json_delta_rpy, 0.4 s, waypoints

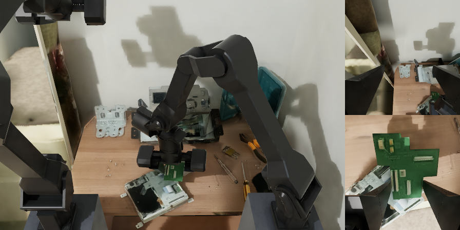R 228 -3 64, 12 -8 -99, -16 -99 6, 55. L 354 233 474, 75 -3 -66, -4 -100 0, 86. Camera -348 6 802, 74 -1 -67, -1 -100 0

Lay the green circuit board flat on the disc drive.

{"right": {"position": {"x": -48.6, "y": 42.0, "z": -3.6}, "rotation": {"roll": 0.3, "pitch": 0.9, "yaw": 0.0}, "grip": 0.62}}
